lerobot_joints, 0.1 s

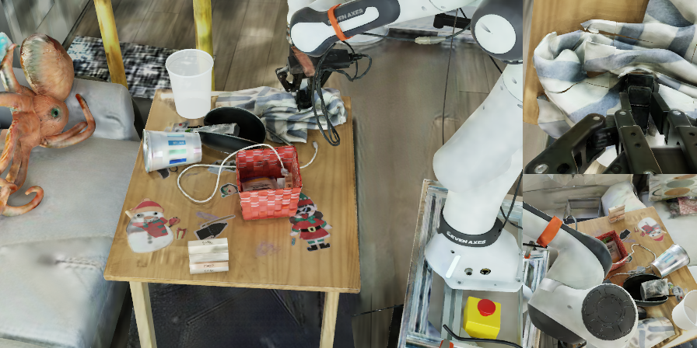R joints -40 -14 15 -138 3 126 36, 419 -194 58, 1 -1 -100, 89 46 0, 25. Camera 173 1081 1066, 19 -69 -70, -96 -26 0
{"j1.pos": -39.9, "j2.pos": -13.6, "j3.pos": 14.9, "j4.pos": -138.4, "j5.pos": 2.7, "j6.pos": 126.3, "j7.pos": 36.3, "grip.pos": 29}

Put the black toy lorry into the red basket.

{"j1.pos": -39.9, "j2.pos": -16.6, "j3.pos": 14.4, "j4.pos": -134.6, "j5.pos": 3.4, "j6.pos": 119.2, "j7.pos": 35.7, "grip.pos": 0}
